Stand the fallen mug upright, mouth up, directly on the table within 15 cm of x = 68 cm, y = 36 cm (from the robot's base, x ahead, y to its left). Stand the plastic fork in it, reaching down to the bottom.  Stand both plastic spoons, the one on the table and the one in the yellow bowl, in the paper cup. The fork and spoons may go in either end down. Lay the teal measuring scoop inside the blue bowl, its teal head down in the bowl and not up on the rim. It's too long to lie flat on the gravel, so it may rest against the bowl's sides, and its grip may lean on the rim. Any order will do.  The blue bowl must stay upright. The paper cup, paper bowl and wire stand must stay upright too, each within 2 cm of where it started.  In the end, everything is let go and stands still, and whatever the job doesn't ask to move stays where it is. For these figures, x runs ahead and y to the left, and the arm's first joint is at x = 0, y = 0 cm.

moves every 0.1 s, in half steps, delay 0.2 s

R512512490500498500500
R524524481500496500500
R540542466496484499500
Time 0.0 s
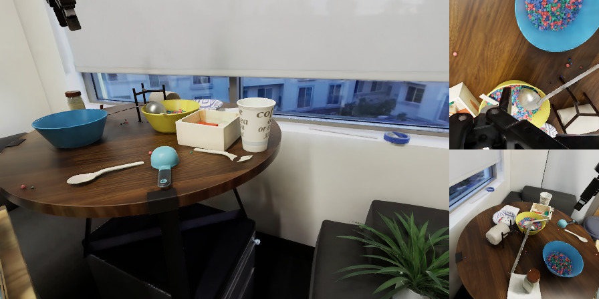C525 R417496395505598521436487575087e359434275

R556554457497474497500
R558552457497472497500
R559556455495466496460
R559558455496462494460
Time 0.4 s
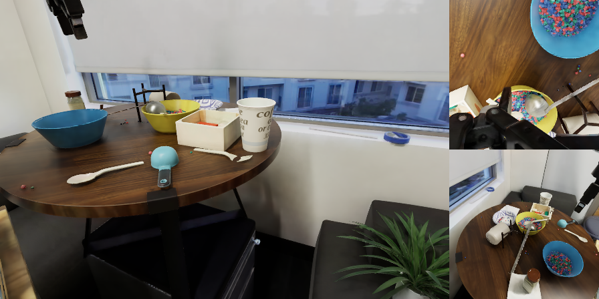C525 R422501391503598519431488571087e359434275

R557556459496462494460
R557558459496460494468
R558560457495458496477
R554558462495460496486
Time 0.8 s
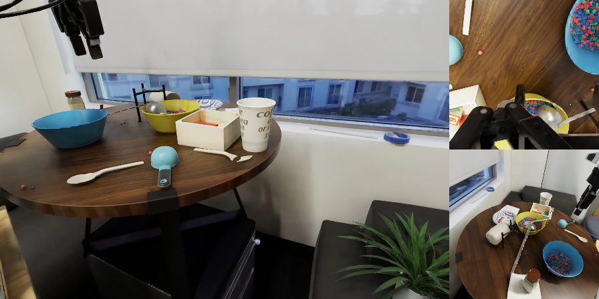C525 R430510383501599516419492559061e362433274

R557560461495460496495
R559560460495458496500
R556556463495460496500
R557558461495460496500
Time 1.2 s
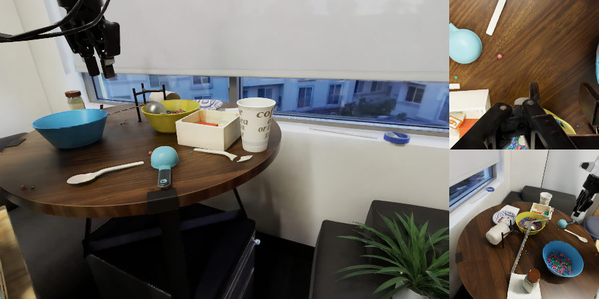C525 R438518376500599513410494542042e366432275

R559560460495460496500
R557558461496460494500
R559560460496460494500
R562562459493458495500
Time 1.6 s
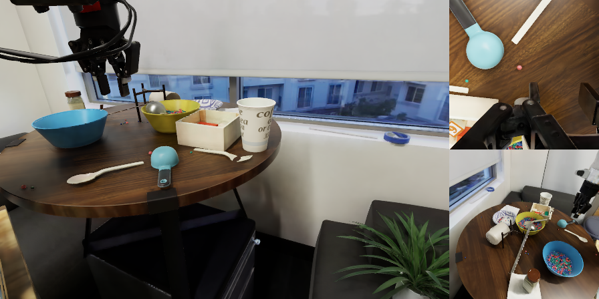C525 R446526370498600509403496525042e370430278

R559558460493462495500
R562560459493460495500
R564560457493460495500
R563558457495462496500
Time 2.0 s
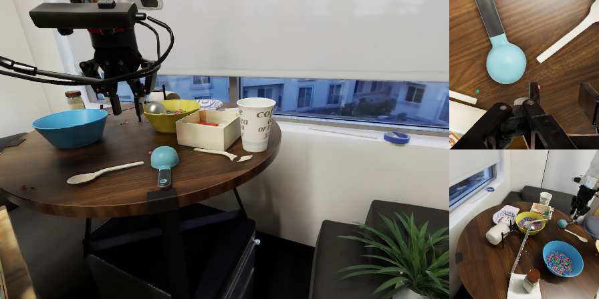C525 R454535363498600505400498506042e375428281

R557554461495468496500
R550546467498474495500
R544538471498480495500
R539530476499486496500
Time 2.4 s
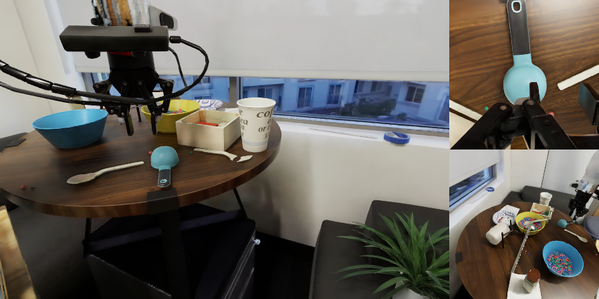C525 R461543357498600502401498488042e381426285

R533524478499488496500
R530518481499490496500
R528516482499492496500
R527514484499492496500
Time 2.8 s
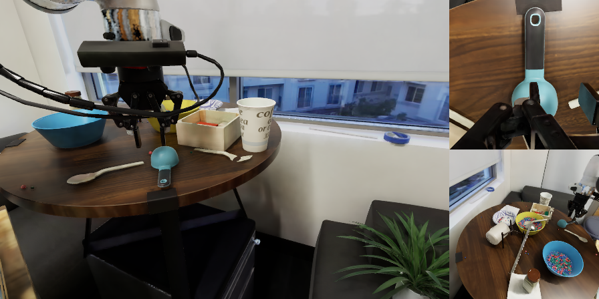C525 R465547354499600501402499481042e384425289

R527514484499492496500
R528514482499492496500
R524510485501494496500
R521506489
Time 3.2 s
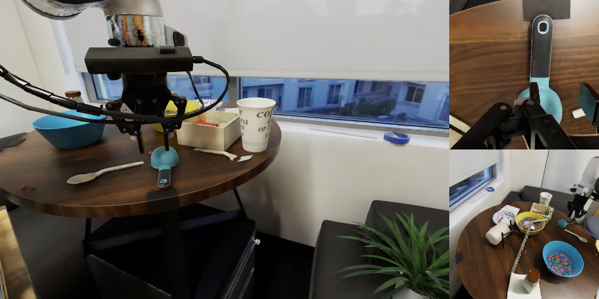C525 R466550353499600500402499478042e386424290

R518502492
R517500494
R517498494
R513500494
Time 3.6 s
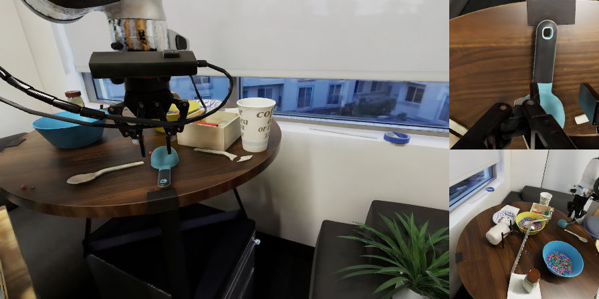C525 R467551352499600500403499477042e387424291

R510500495
R505500498
hold
hold
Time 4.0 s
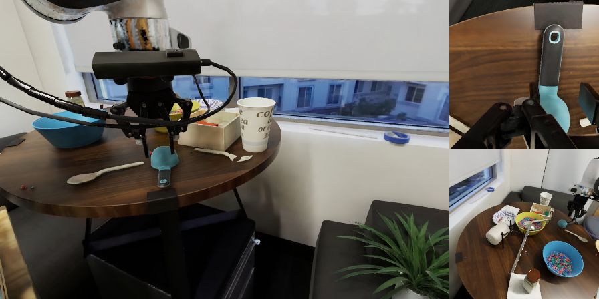C525 R469550351500600501403500476042e387424291

hold
R499518502500502500500
R501536504498504499500
R499548504
R495552502
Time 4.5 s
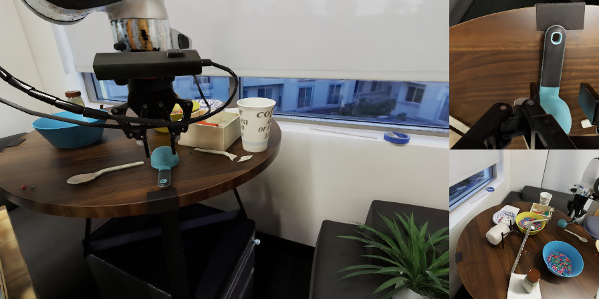C525 R470551351501600501403501476042e387424292

R495546502
R495540502
R494530504501506503500
R492526505501506503500
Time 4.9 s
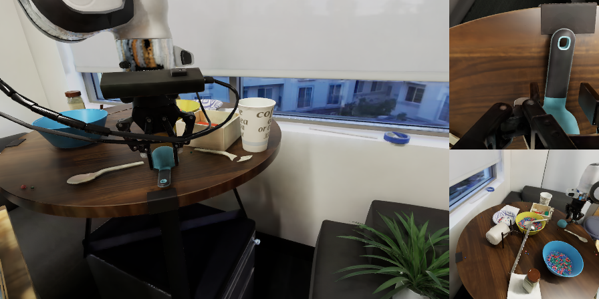C525 R470558351501600499403501476042e391424296

R491516507503504503500
R488510509
R488504510504504501460
R488502510504504501460
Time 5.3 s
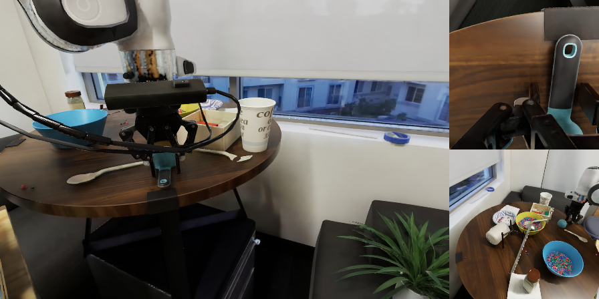C525 R471561350501600498403501477042e393424299

R488502510504504501461
R486502510503504503470
R486502510503504503477
R488502509503504503478
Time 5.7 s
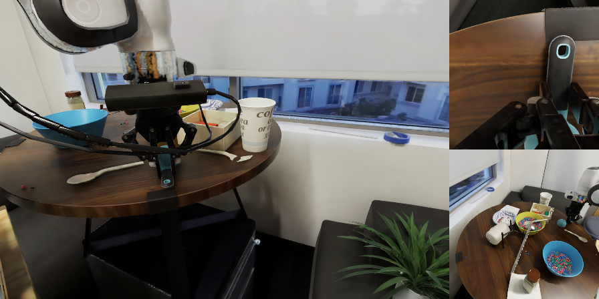C525 R471561351501600499403501477022e394424299

R489492507502502501478
R490482503
R480454508498500499490
R469428514494500498490
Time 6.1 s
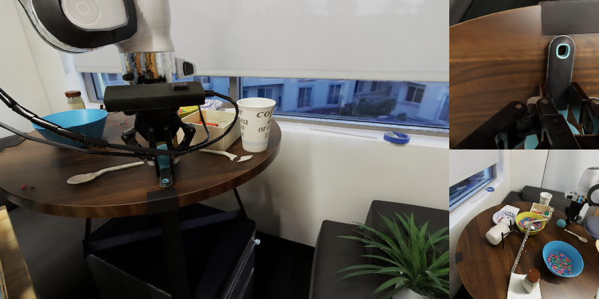C525 R470561352500600500402500478022e393424299

R442404530486498497490
R420390543481498493490
R440410531483498494490
R467438514488500493490
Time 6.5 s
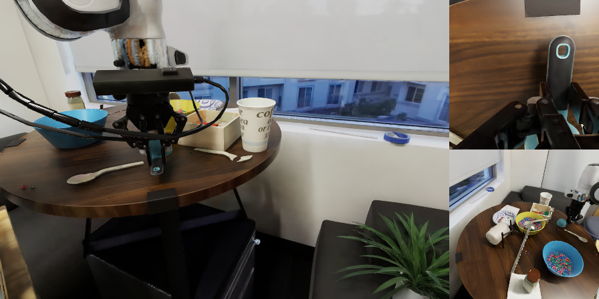C525 R464555356500600498402499478022e389424295

R495464492491500495490
R509480482492502497490
R511486481492500497490
R511486481492500497490
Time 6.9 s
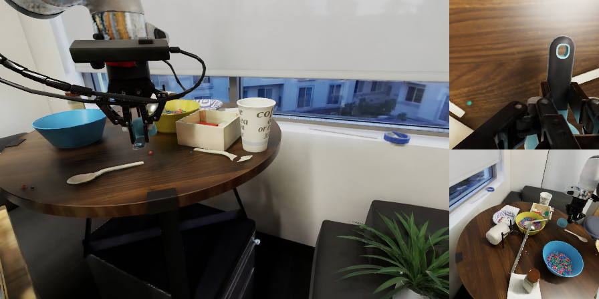C525 R457547361501600495403500477022e383425290

R512486485493500495490
R510486491
R506490494
R503494499
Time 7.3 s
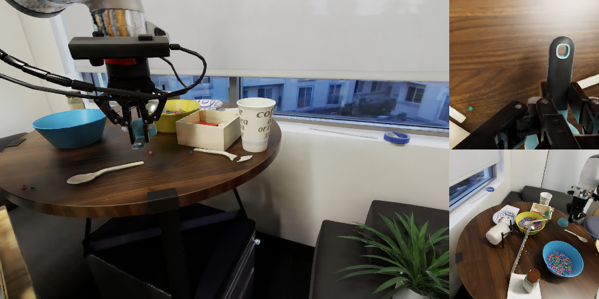C525 R458546359502600492403500477022e383425289

hold
hold
hold
hold
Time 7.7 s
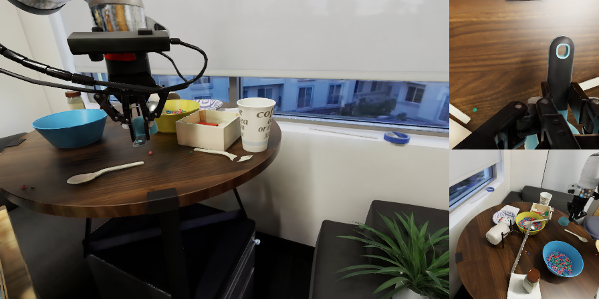C525 R459545358503600491403501477022e382425289

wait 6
R484488509
R468474518497500501490
R445464533494500500490
R429458549492500499490
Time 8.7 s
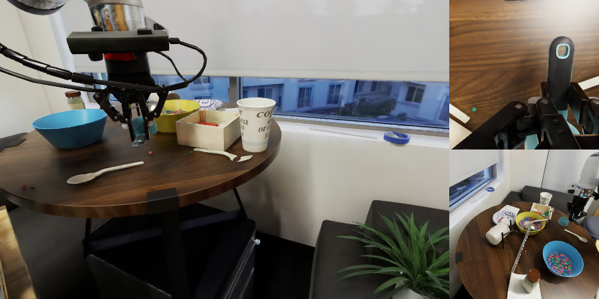C525 R458545359503600491403501477022e382425289

R420458556492500499490
R412464560490498498490
R410468559490498498490
R410472559489500500490
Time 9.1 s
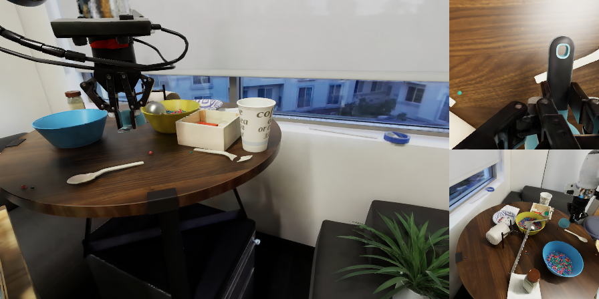C525 R450540363505599484403502476022e379425288

R408474560489500500490
R408476560489500502490
R409480563489500502490
R408484565486500503490
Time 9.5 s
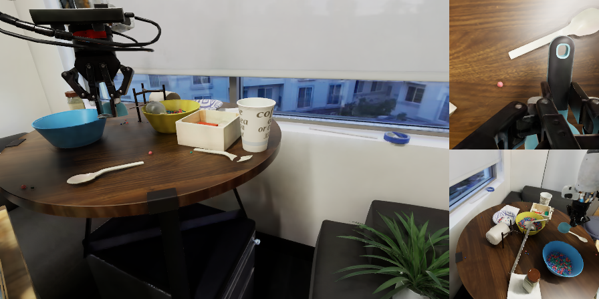C525 R438536371509597478403503475022e378425289

R410488565486500503490
R410490567486500503490
R408492567484500503490
R405492568484500503490
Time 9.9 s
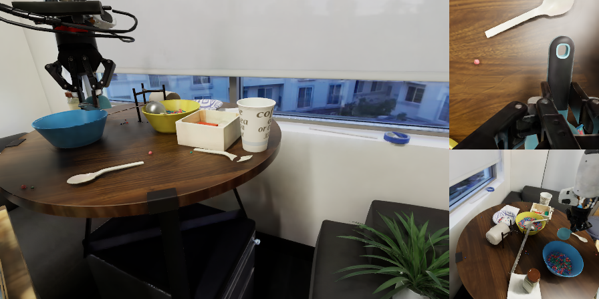C525 R425533378511595472403504474022e379424293

R405494568484502503490
R405500568485502505490
R405506568485502505490
R412510562487502506490
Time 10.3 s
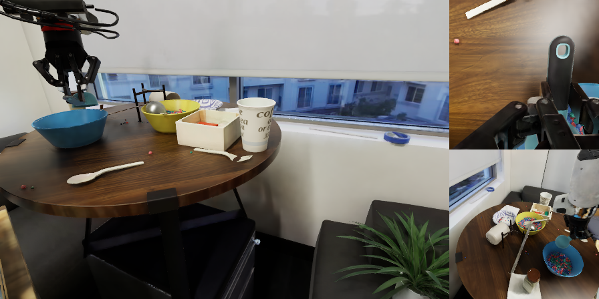C525 R413531386514593465404504473022e381424301

R436534547492502505490
R459552532494502506490
R474558518495502507490
R484558515500502506490
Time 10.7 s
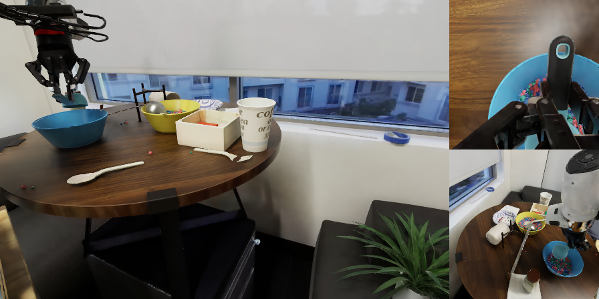C525 R403533392514591460404503472022e383423310

R486552516
R489546513
R490540509
R491530507
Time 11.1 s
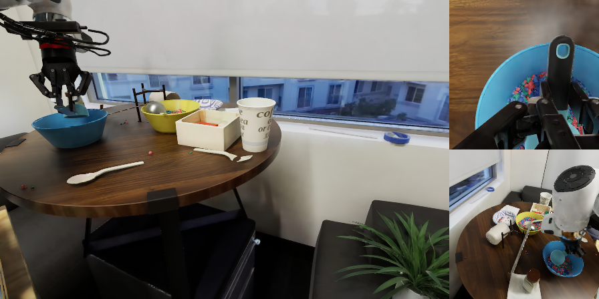C525 R402540393512590458404501473022e385424316

R493526508
R493526508
R494530506
R494532506
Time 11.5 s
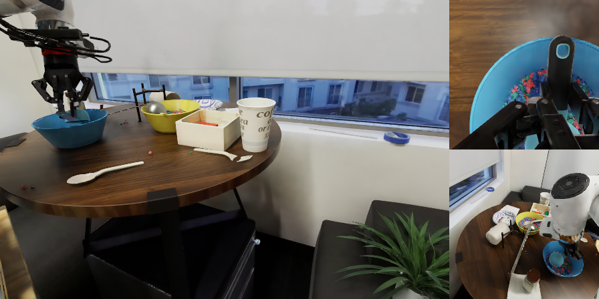C525 R401543394512590458404500473022e386424318

R495528507
R495522507502500501514
R495516507503500499513
R497514508504500499513
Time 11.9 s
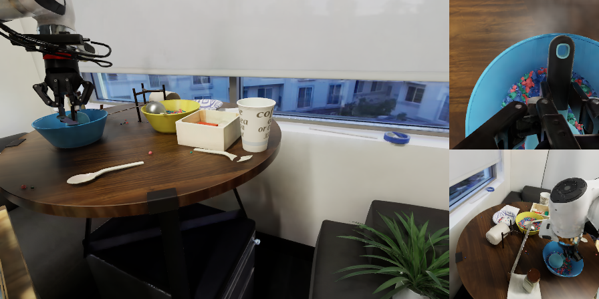C525 R401546393511590458404500474022e387424319

R497512508504498499506
R497512508
R496510505
R497508503
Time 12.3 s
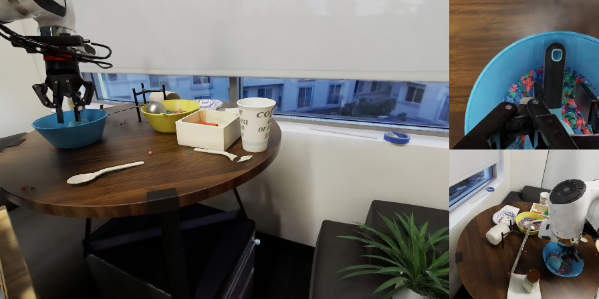C525 R401546394511590458403500474035e387425319

R497504501
hold
hold
hold
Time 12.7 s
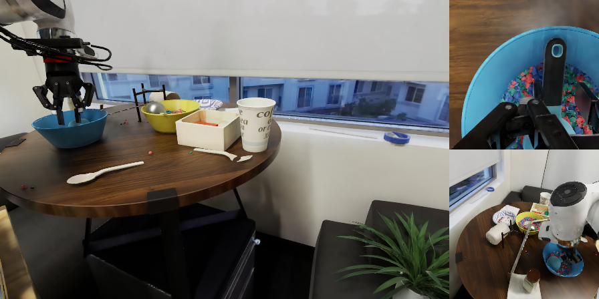C525 R401548394512591459404500473035e387425320

hold
hold
hold
hold
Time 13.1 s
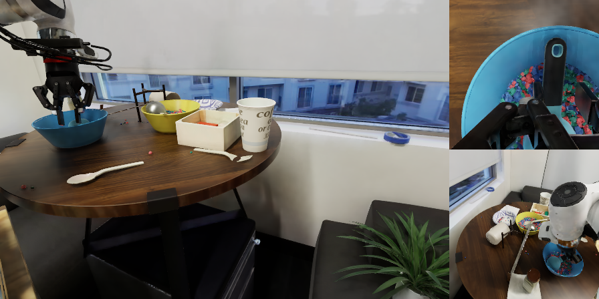C525 R401548394512591459404500473035e387425320

hold
R499478504
R498456506
R518432498500512500500
R540410485497522501500
R560422469497536501500
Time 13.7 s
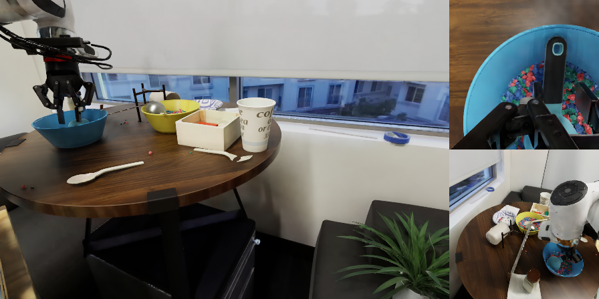C525 R401546395512591460404501473035e387424319

R573440458499548504500
R575466451498554506500
R575482446497556508500
R571494445497556508500
